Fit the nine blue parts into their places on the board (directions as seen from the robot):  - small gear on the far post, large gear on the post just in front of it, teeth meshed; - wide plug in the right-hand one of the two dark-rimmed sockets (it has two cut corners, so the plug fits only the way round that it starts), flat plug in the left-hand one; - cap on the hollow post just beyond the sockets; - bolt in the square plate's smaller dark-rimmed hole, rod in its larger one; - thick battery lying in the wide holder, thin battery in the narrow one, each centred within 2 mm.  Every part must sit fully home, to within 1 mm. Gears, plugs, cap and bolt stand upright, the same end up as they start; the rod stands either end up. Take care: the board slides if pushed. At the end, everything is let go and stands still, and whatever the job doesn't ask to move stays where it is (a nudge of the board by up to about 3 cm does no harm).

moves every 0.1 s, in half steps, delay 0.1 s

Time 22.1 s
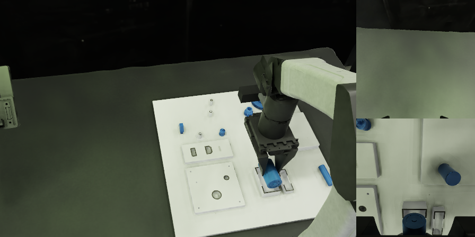C551 R553663345500600496599501516029 L420623349486572568598501520073

R502508502492502501490
R498498520504502502490
R496498530508502503490
R494504548516502504490
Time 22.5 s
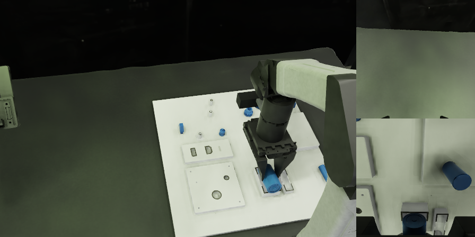C551 R554666344501599490599501516029 L420623349486572568598501520073

R492508562521502507490
R492506564523502507490
R493510558527502507490
R491512553533502508490
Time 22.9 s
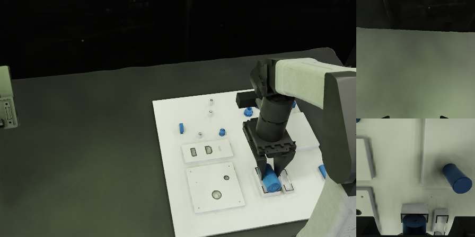C551 R553666344501599489599501516029 L420623349486572568598501520073

R492512547537502509490
R493512543539502509490
R496508534533502508490
R497508526527502507490
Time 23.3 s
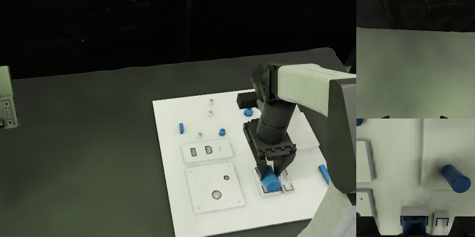C551 R553667345500600496599501516029 L420623349486572568598501520073

R495510522521502507490
R496512518515502506490
R497514512511502507490
R497516506507502505490
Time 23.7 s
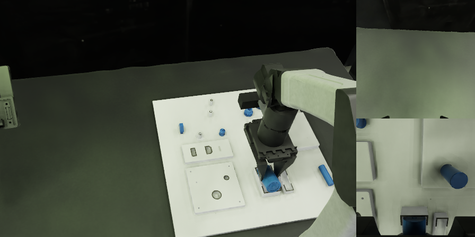C551 R553667345499600501599500516029 L420623349486572568598501520073

R498520500505502505490
R498518500505502505490
R498518500503502506490
R498518500503502504490
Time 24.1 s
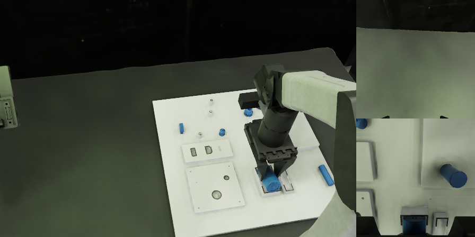C551 R553667345499600503599500516029 L420623349486572568598501520073

R498518500
R498518500
R498518500
R498518500
R498518500
R498518500
R497510506503500504490
R495502511506500503490
R493500521509500505490
R492498533515500508490
R491496537517502508490
R493494541519502508490
R492494545521502509490
R492494549523502509490
R493502539519500506490
R494508532515500506490
R494508532515500506490
R495512524511502505490
R496514518509502505490
R498516514507502505490
R497518510505502505490
R498522504503502504490
R498524500501502504490
R500526498
R498526498
R498526498
R498526498
R498526498
R498526498
R498526498
R498526498
R498526498
R494510519509502507490
R491494541519500508490
R490494545521500509490
R490494549523500509490
R493502539517500508490
R494508532515502506490
R494508532513500506490
R495512524511502505490
R496514518509502505490
R496518514505502505490
R497518510505502505490
R497522506503502506490
R498524500499502506490
R498526498
R498526498
R498526498
R500526498
R500526498
R500526498
R500526498
R500526498
R500526498
R500512500500500502522
R500498500500500500522
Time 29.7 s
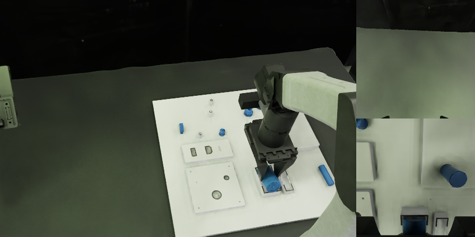C551 R554667345499600504599500516033 L420623349486572568598501520073

R498488502500500500517
R499474506
R503450508504488502500
R504430513506476503500
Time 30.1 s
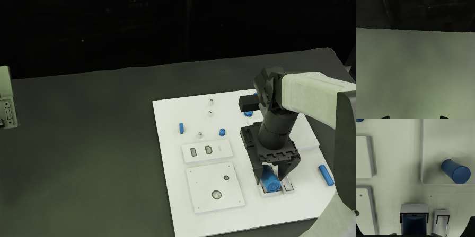C551 R554667343500600500599500516049 L420623349486572568598501520073

R533434528512476503500
R558448535518478504500
R572466535517484506500
R581482530515486506500
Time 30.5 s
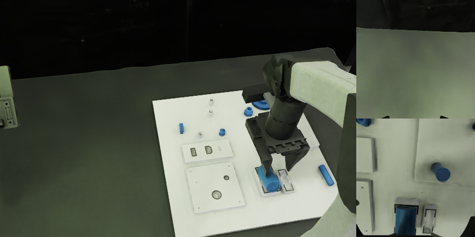C551 R559661345500600502597500523049 L420623349486572568598501520073

R581490530515486506500
R583496532517486506500
R554496535517488506500
R548502536518490504500
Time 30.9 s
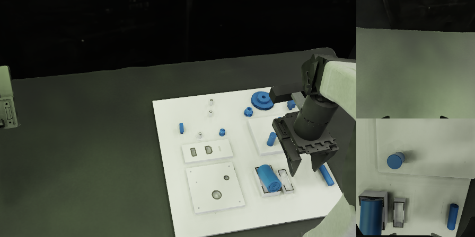C551 R573661345499600502597500523049 L420623349486572568598501520073

R546506538516492504500
R550508538515494506500
R552506537516498504500
R541500541518496504500
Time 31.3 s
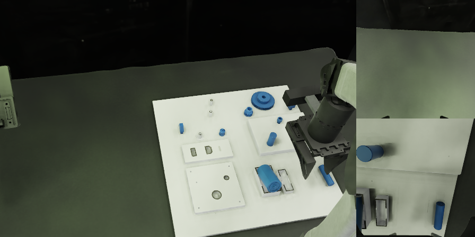C551 R580664344498600501597502522049 L420623349486572568598501520073

R533496544520496502500
R529494544520496502500
R529494542518498502500
R527496540516500502500
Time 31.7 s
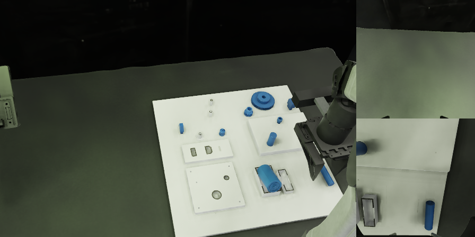C551 R584665344497600502598502522049 L420623349486572568598501520073

R529496540516500502500
R527496540516500502500
R523494539518500502500
R517492538518498500500
